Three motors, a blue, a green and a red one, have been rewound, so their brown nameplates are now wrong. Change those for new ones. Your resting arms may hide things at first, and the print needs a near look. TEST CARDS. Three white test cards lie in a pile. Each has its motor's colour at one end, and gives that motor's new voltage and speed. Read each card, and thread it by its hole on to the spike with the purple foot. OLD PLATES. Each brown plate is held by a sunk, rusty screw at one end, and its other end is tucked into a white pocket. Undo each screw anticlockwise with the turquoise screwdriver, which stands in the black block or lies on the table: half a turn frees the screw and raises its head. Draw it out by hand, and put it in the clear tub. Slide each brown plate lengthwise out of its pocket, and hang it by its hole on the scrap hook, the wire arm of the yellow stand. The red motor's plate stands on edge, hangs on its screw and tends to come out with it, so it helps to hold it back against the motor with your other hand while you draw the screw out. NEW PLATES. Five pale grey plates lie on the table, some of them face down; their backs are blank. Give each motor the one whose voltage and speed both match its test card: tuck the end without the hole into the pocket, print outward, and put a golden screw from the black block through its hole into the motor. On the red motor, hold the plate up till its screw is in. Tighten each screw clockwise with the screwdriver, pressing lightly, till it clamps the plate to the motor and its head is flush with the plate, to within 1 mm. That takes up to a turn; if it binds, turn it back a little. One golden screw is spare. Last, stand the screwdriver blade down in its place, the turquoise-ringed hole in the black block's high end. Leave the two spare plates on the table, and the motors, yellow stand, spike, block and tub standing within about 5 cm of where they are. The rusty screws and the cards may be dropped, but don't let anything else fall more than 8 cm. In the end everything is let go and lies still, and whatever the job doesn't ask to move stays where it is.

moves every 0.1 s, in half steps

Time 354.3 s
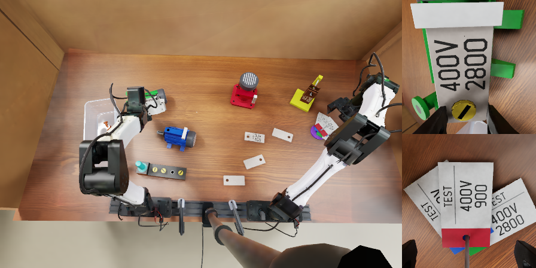C569 R639716349498600499551500414079 L432713367478575563521566428030

L504504502495512514500
L506506502496508508500
L506506502496506504500
L506506502
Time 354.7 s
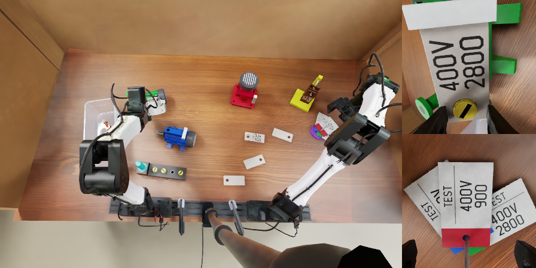C569 R639716349498600499551500414079 L432712367477575562515566426030

L506506502
L506504500
L506506500
L506504500
L506504500
L506506500
L506504500
L506506500
L506506500
L506506500
L506506500
L506506500
L513488483
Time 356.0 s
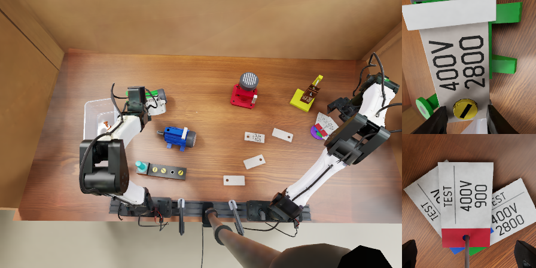C569 R639716349498600499551500414079 L432712367477575562514566426030

L522472467
L552472467492506492506
L575470478491508488506
L588476488491508484500
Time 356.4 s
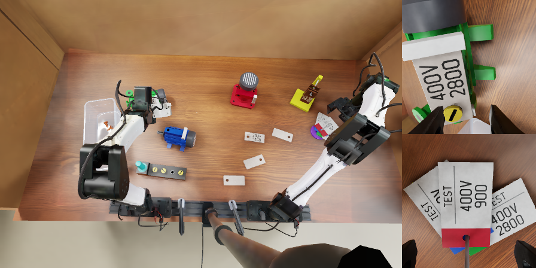C569 R639716349498600499551500414079 L440711363482580557510559420035

L562480493497504486500
L562486493493502484507
L572494489485504485507
L590494492483508481500
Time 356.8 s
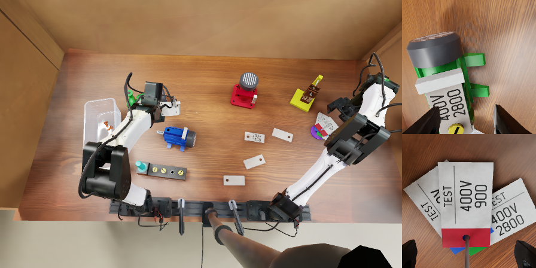C569 R639716349498600499551500414079 L451709362488584553509554416041

L596500489483510479507
L595502487481508479507
L597500487481510479500
L597500485481508479506
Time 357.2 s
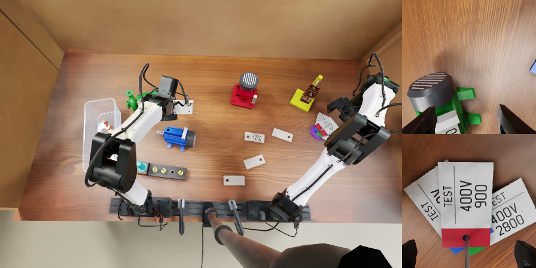C569 R639716349498600499551500414079 L464709362496589546506546411048

L597502481481508479506
L597504479479508479500
L597506475479506481500
L595508473481506481500
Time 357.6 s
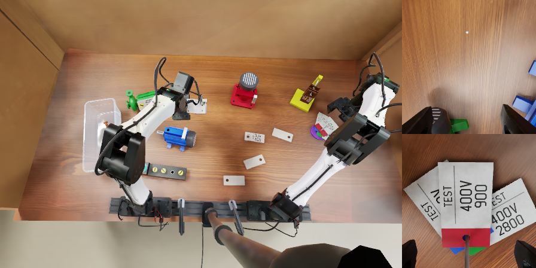C569 R639716349498600499551500414079 L481710361506593536502536407053

L595508469483504483500
L592510465481504485500
L590512462481502485500
L588514462483502487500
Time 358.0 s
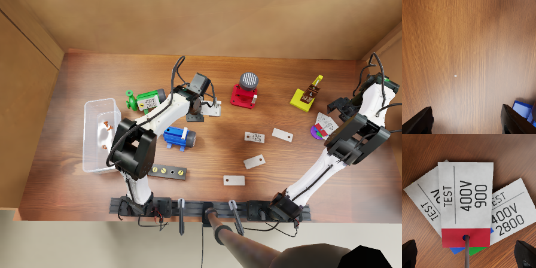C569 R639716349498600499551500414079 L496712358513595529498530405053

L588514460481502487500
L588514460481502487500
L588514460481502487500
L586512460481502487500
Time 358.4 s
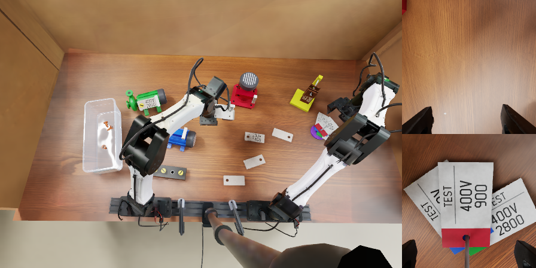C569 R639716349498600499551500414079 L510714354519596523495524403053

L586512460479502489500
L586512458479502489500
L586512458481502489500
L586512458479504489500
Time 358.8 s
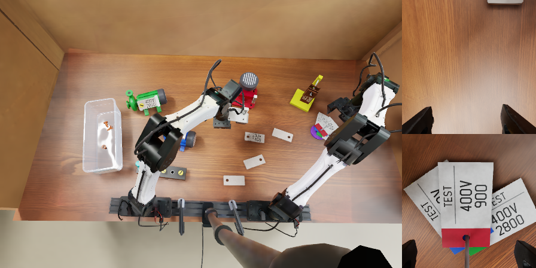C569 R639716349498600499551500414079 L525716350523596516492518402053

L584512458479504489500
L584514458479504489500
L584514456480504491500
L584512454480504491500
